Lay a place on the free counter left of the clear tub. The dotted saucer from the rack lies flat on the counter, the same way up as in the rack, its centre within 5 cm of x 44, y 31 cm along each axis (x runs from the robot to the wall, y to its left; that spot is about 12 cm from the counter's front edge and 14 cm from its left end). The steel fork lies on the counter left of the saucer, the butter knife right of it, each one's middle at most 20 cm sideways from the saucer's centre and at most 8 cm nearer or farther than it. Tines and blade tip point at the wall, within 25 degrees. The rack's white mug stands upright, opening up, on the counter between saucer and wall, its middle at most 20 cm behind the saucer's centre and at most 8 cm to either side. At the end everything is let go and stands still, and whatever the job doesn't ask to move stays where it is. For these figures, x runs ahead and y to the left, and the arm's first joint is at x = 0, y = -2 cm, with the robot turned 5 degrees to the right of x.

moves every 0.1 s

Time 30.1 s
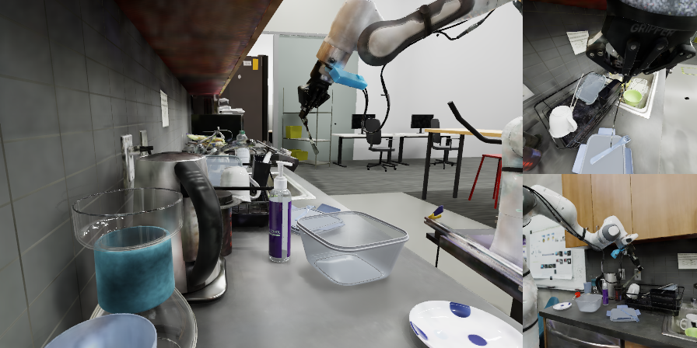C511 R528503495461586532424489436003e665433435

R521524416491475490497
R517525418491476491497
R515524419491476491497
R514523420491476491497
R513522420491476491497
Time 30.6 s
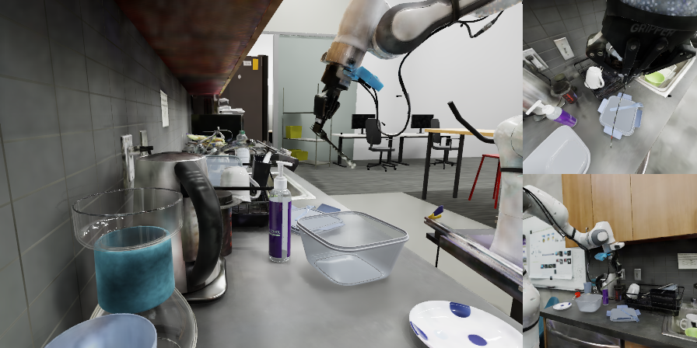C511 R535513457469595507449490415003e671433434

R513522420491477491497
R512521420491477491497
R510522420491477490497
R508523420491477490497
R505524420491477490497
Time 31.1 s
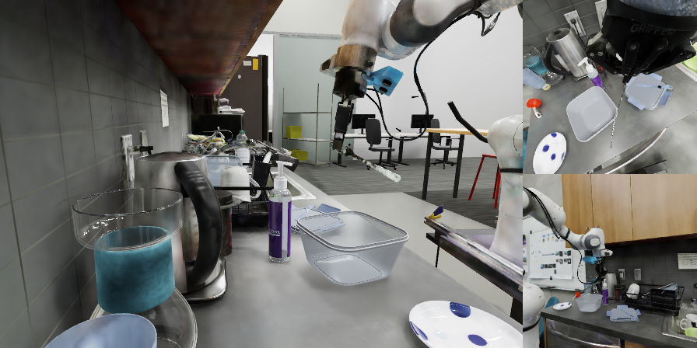C511 R541522424483598488476484404003e669433435

R502524420491477490497
R500523420490477489497
R498522420490477489497
R497522420491477489497
R496523419491478490497
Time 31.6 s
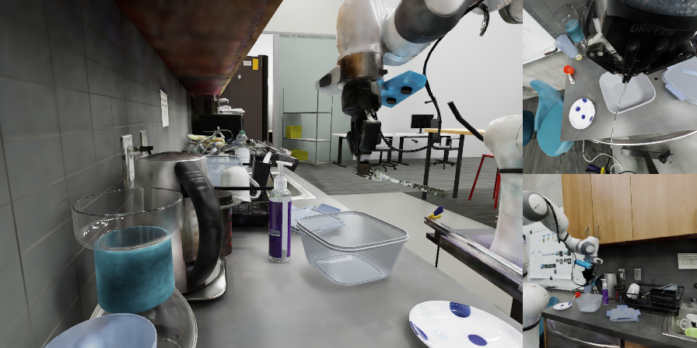C511 R547530392503596473504473404003e657433434

R496524418492480490497
R496525417493482491497
R495526417493484492497
R495527417494487493497
R496528418495489494497
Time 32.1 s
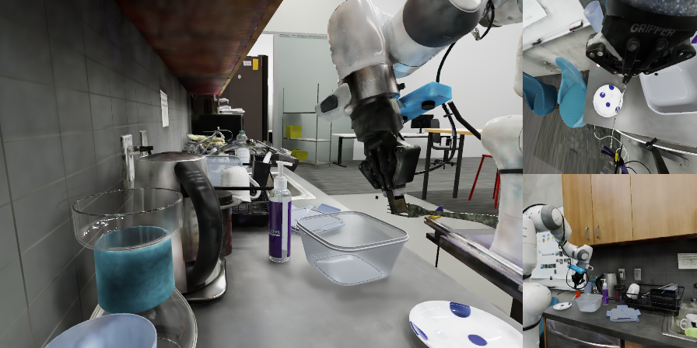C511 R551539359520592468522463410003e640437427

R496529418496491495497
R496529417497494496497
R494532417498497497497
R493535416499499498497
R490550426
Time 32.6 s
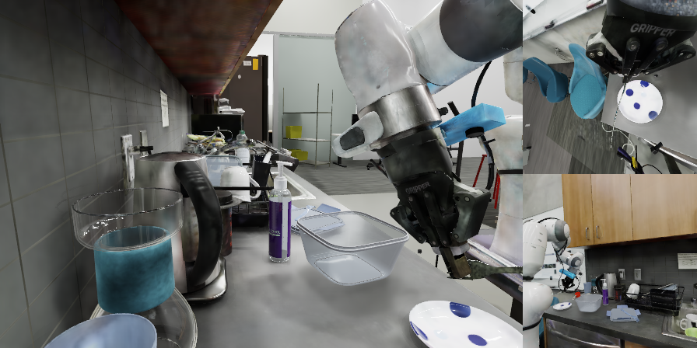C511 R556549329530589467531458415003e626445417

R488564436500502500497
R486569457501503501497
R484568472502504502497
R482553486502504503497
R483539493502504503497
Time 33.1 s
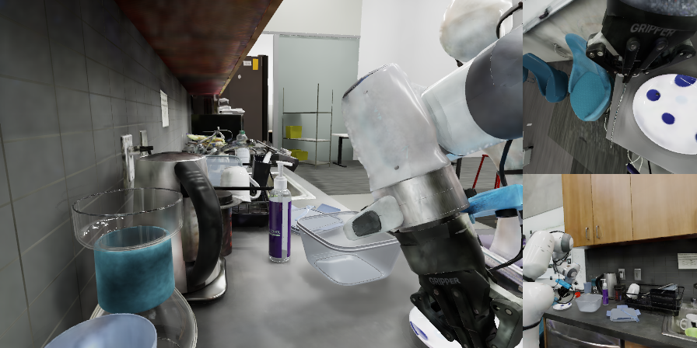C511 R557570315532588465530456415003e615456408

R484523497502503503497
R485513498502502504497
R486508499502502504497
R487507500502502504497
R489508501502502504497
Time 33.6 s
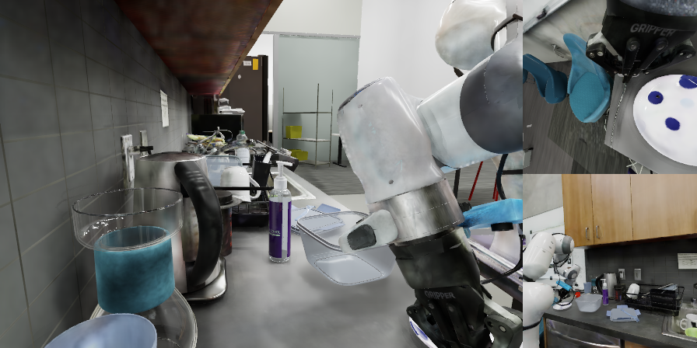C511 R556572314532588465530456415003e613458407

R489509501502502504497
R491508501502502503497
R494507501502502502497
R496504500
R497501500
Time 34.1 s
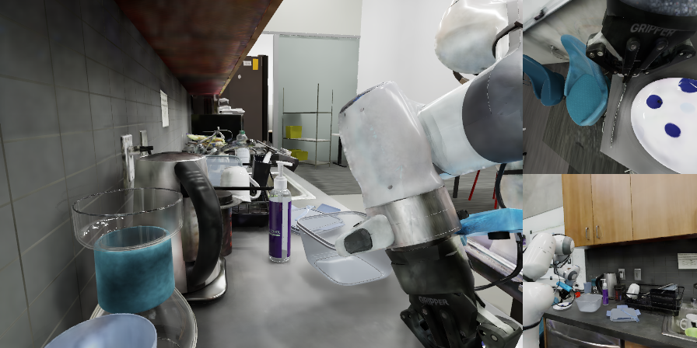C511 R554574314529589466530458414003e613459407

hold
hold
hold
hold
hold
R502500501
R502500501
R502500501
R502500501
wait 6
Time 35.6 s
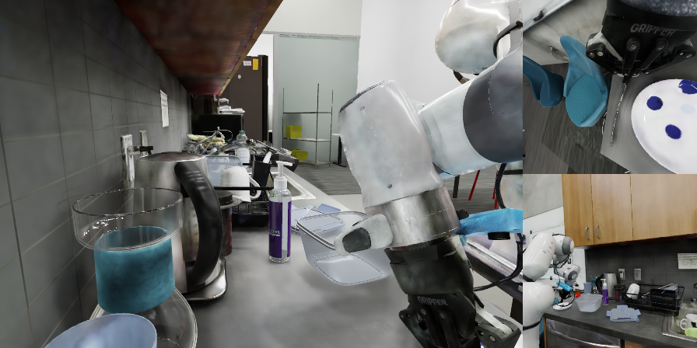C511 R553574314528590466529458414003e613459406

R502498501500500499514
R501497501500500500507
R500496508500500500506
R499496515
R498485524
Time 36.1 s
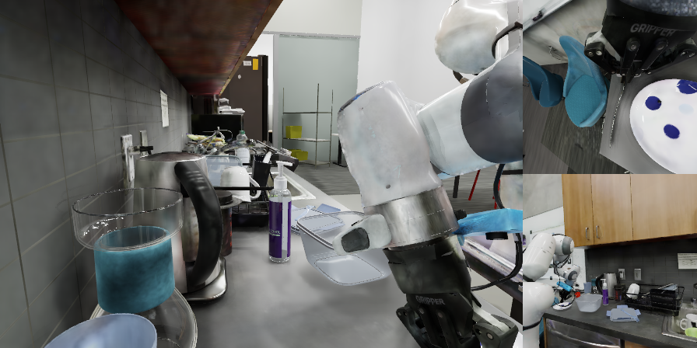C511 R553574315528590466529459414010e613458407

R498474531
R499448536500499499506
R501427539499498499506
R502416545499499500508
R503415551500501501500
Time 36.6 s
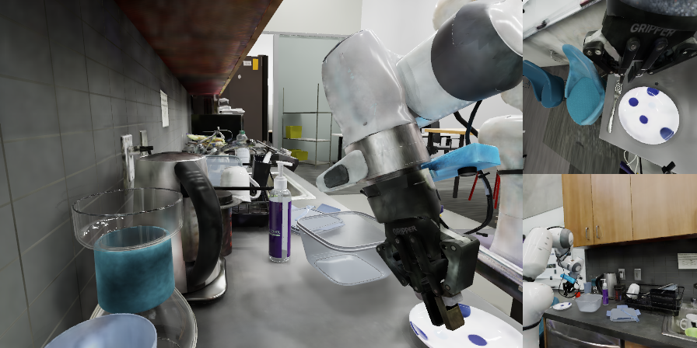C511 R549555327528590467528460413018e620450414

R503429564501505502506
R503443574502508502500
R503462584502512503500
R503474588503514503500
R503481590503516503500
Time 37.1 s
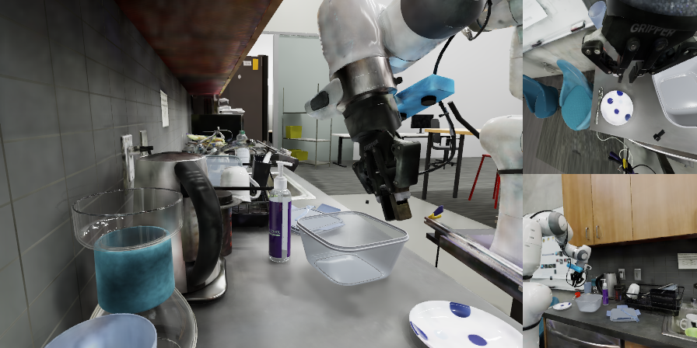C511 R545537352520593468519464409022e634440424

R503484589504517504500
R501485589505518505500
R499485589506519506500
R496486587506521508500
R494486586507522509500
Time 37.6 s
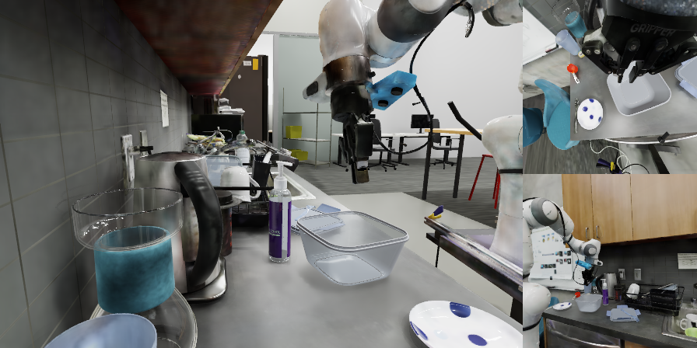C511 R542531390507596471496472404022e649434433

R492487586507523509500
R491488586508524509500
R490488586508525509507
R489488586508525509507
R488488585508525509506
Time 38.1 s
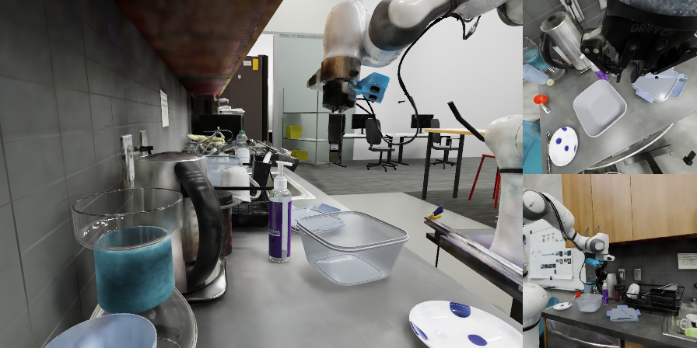C511 R538527425491598482468480408030e659433438

R487488585509525509500
R486488585509525509500
R486488585509524509500
R485488585508525509500
R484488586509525509500
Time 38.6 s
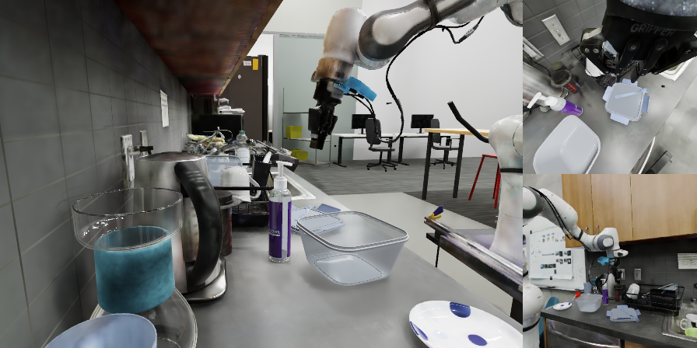C511 R533523459478598498441485421030e662433439

R479489585510528509506
R474491585511531510506
R467494578511534511505
R462498573512535511500
R459502563512535511500
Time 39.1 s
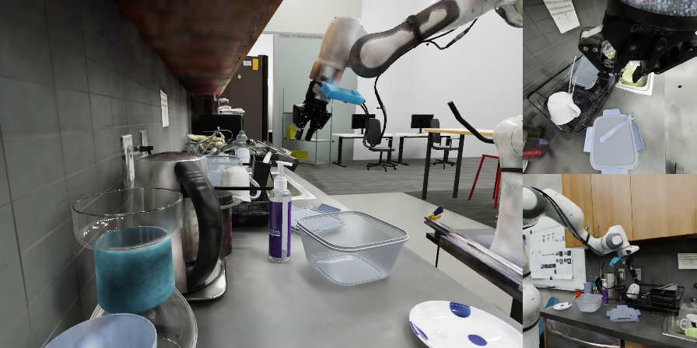C511 R527520490471593524414485450037e657433441

R457503555511535510500
R456504548511534511500
R455504545511534511500
R455505545511534511500
R456505545510534510500
